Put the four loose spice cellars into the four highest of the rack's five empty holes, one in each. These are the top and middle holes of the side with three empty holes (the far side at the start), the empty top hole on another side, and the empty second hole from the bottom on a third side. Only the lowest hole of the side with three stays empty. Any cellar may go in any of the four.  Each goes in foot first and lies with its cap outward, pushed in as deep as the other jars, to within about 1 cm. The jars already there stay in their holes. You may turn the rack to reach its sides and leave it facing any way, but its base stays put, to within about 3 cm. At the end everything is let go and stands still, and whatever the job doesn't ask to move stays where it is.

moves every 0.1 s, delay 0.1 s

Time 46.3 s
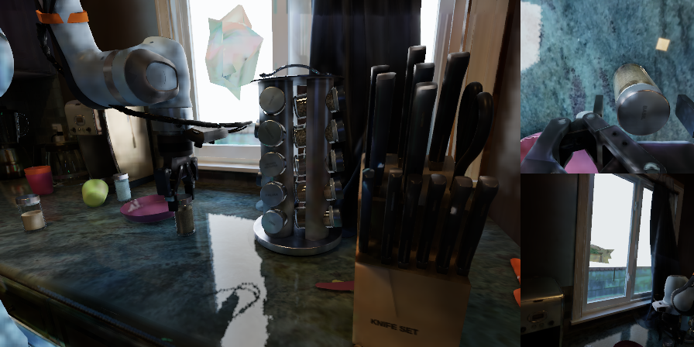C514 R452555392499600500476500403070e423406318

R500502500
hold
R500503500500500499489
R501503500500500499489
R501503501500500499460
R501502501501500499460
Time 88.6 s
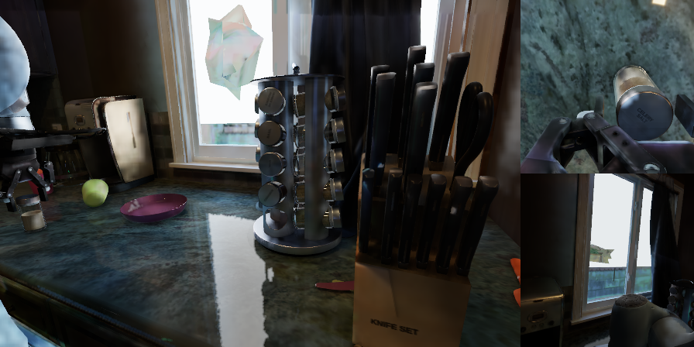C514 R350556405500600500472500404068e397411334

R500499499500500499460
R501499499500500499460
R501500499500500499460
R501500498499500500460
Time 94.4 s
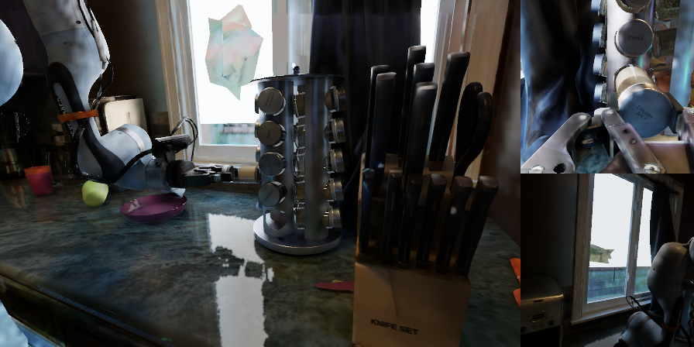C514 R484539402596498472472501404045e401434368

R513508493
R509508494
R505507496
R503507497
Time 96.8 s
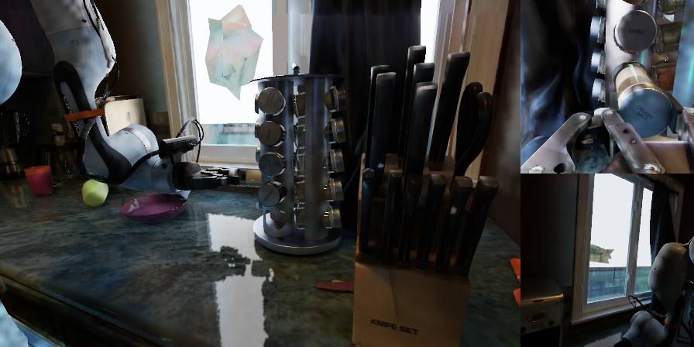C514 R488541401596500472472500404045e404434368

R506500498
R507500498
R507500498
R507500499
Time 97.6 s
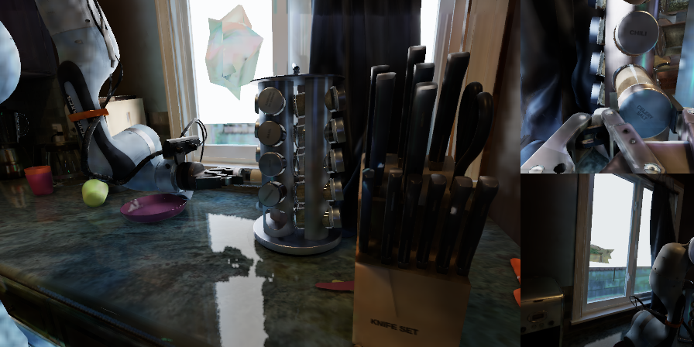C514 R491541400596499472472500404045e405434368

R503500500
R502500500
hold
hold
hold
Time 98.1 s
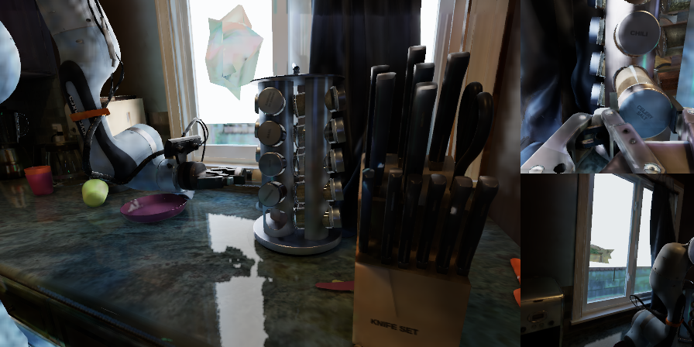C514 R492541400596500472472500404045e405434368

hold
hold
hold
hold
hold
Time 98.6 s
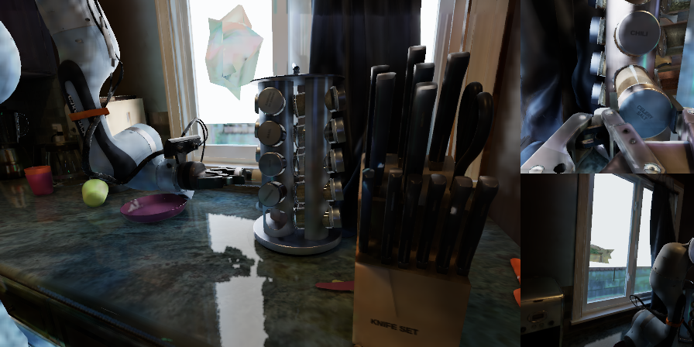C514 R491540400596500472472500404045e405434368

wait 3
R505500498
R509501497
R516501496
R522501495
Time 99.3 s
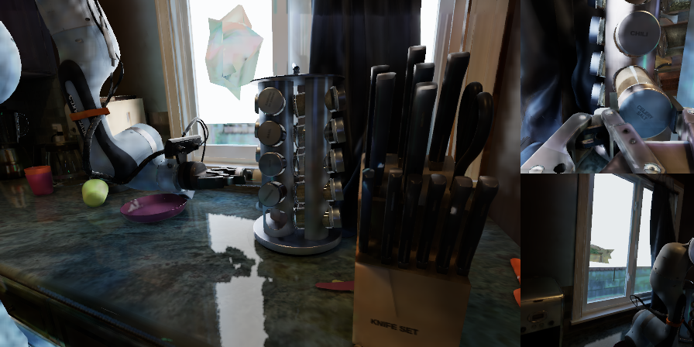C514 R492540399596500472472500404045e405434368

R527501493
R530501492
R531501492
R530501492500501499490
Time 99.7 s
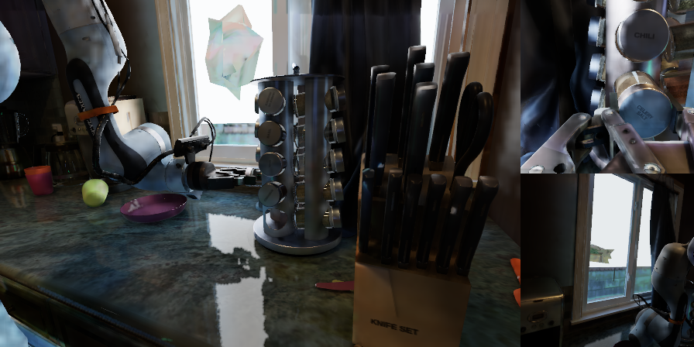C514 R499540397596500473473500404045e407434368

R521501495
R513501497
R507501499
R504501500
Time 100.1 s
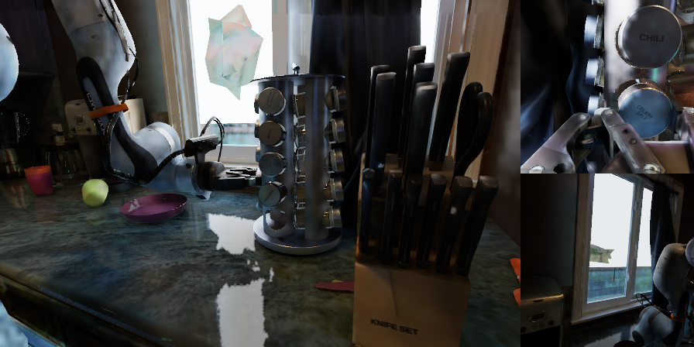C514 R504541396596501472472500404045e409434368

R504501501
R504501501
R503501501
R502501501
hold
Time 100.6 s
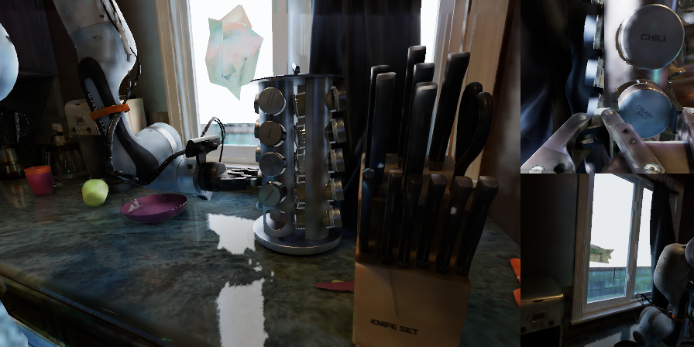C514 R505541395596500472472500404045e410434368

hold
hold
hold
hold
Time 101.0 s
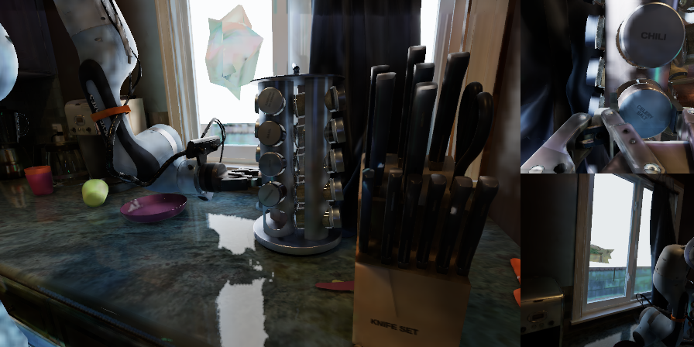C514 R506541396596499472472500404045e410435369

hold
hold
hold
R498500500500500500524
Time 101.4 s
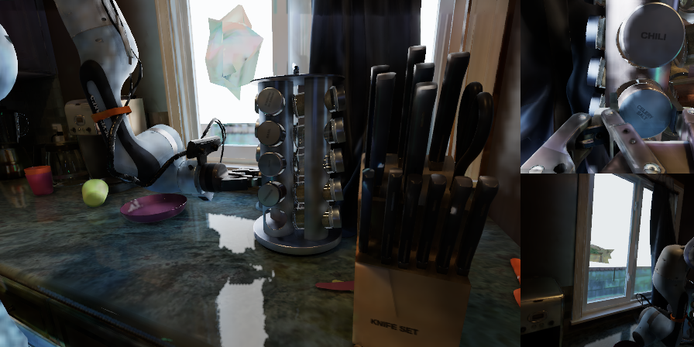C514 R506541396596499472472500404045e410435369

R498500500500500500524
R491500502500500500524
R483500504500500501517
R470499507500501501511
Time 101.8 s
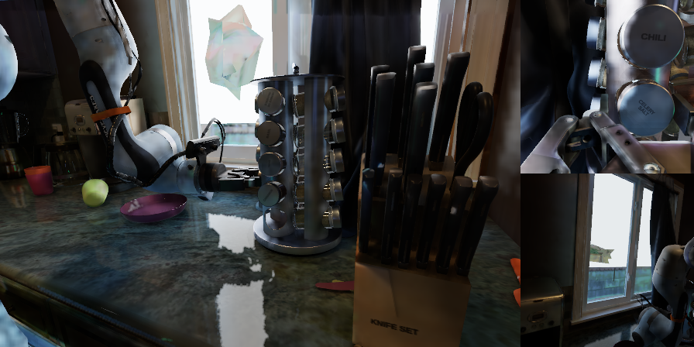C514 R505541396596498472472500404065e410435369

R459497509
R451491511500501501514
R448485512499500501511
R456484509498500501515
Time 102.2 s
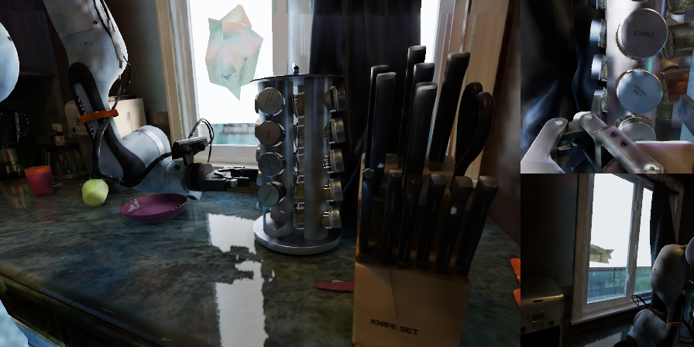C514 R495540400596498472472502404078e406435369

R465484506498501502505
R479488501498501503505
R490492498499502503500
R496495497499502503500
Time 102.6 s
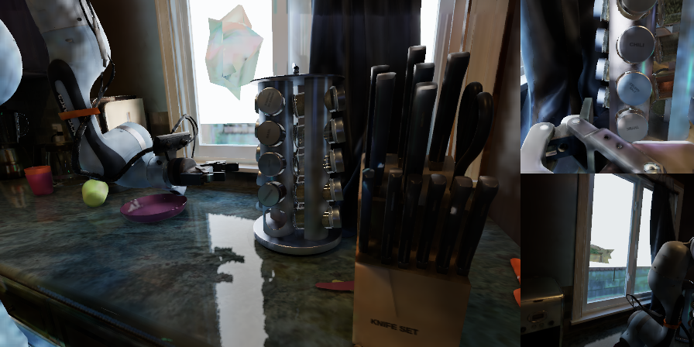C514 R485537403596497473473502404089e402433367

R498496496498502502500
R498497496498501502500
R498497496498501502500
R499498497
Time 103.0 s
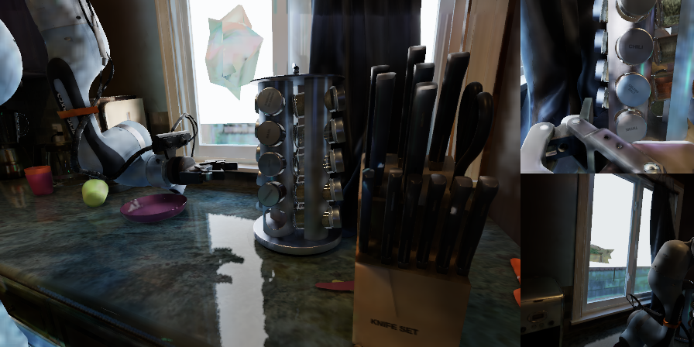C514 R484536403596498472472501404089e402433366

R499498497
R499498497
R499499497
R499500498
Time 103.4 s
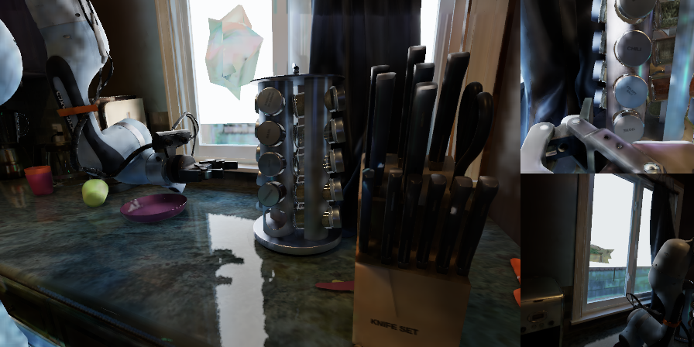C514 R484536402596498471471500404089e402432366

hold
R500502500
R501502501
R501503501
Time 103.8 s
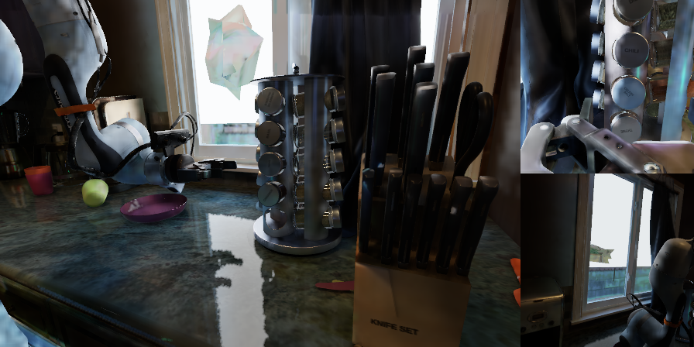C514 R484535402596498472472500404089e402432365

R501503501
R501502501
hold
hold
hold
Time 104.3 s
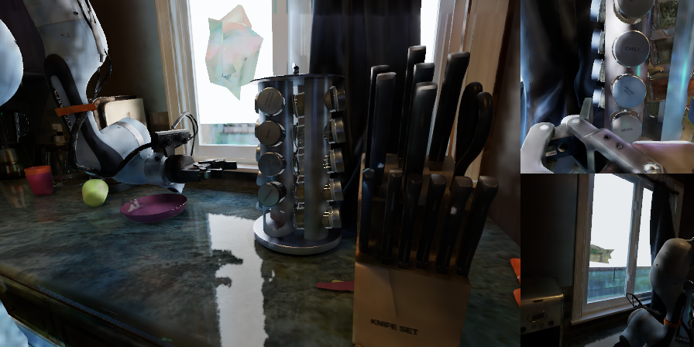C514 R484536402596499472472500404089e402432365

hold
hold
hold
hold
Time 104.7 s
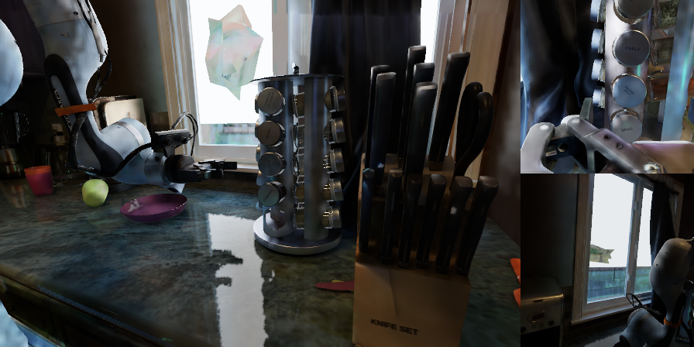C514 R484536402596499472472500404089e402432365

hold
hold
hold
hold
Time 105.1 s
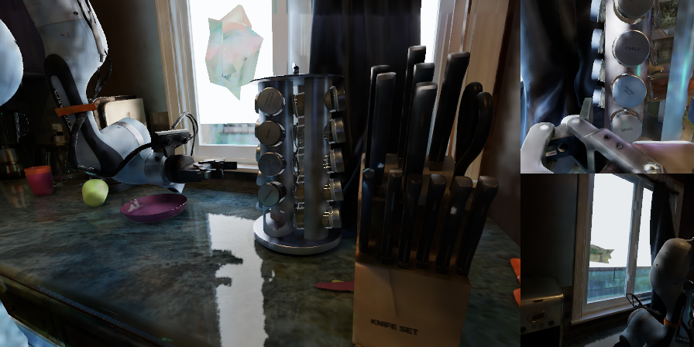C514 R484536402596499472472500404089e402432365

hold
hold
hold
hold
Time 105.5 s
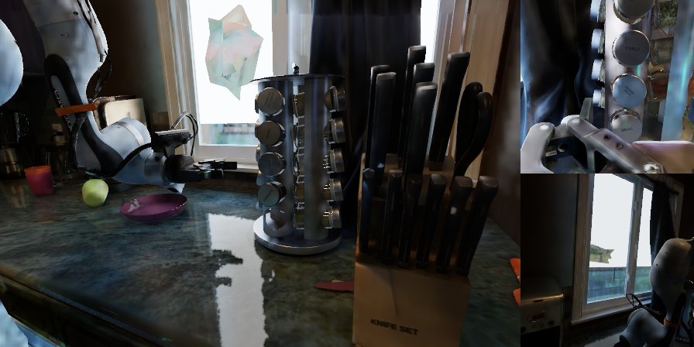C514 R484536402596499472472500404089e402432365

done
